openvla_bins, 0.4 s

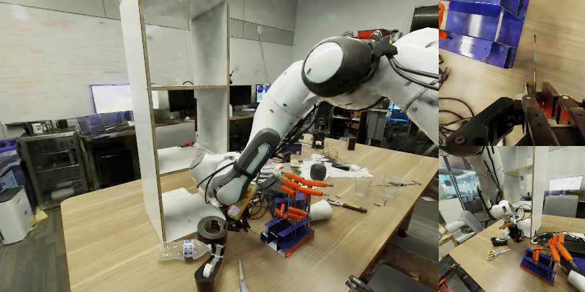R 101 313 817, 51 77 38, -56 64 -53, 11. Camera 627, -1 -96 -29

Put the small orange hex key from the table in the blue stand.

137 120 123 171 168 136 1
